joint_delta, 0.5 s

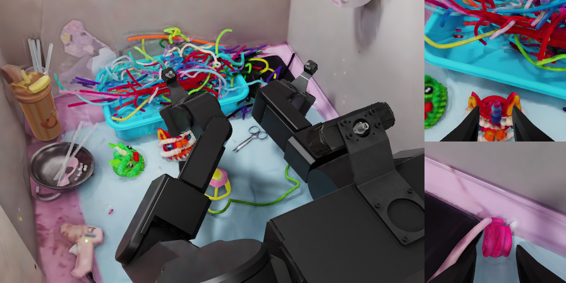R joints -37 -5 2 -51 -10 -73 31, 546 -314 14, 29 -67 -69, -93 -37 -3, 40. L joints 39 -2 -50 77 14 56 -68, 563 43 108, 68 9 -73, 14 -99 0, 32. Camera -147 288 929, 57 -28 -77, -43 -90 0

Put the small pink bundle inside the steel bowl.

R499504491503492504490492 L500500500500500500500501
